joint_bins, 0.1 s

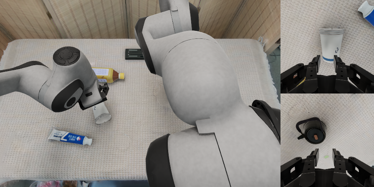R joints 41 33 -41 -97 5 108 -84, 599 -243 183, -24 -29 -93, 63 -77 8, 30. L joints 53 24 -64 -134 33 141 79, 499 134 114, 1 -3 -100, -35 94 -3, 30. Camera 197 -29 856, 39 -3 -92, -7 -100 0

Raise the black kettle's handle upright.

128 133 131 137 127 122 127 89 129 128 127 128 127 128 128 90
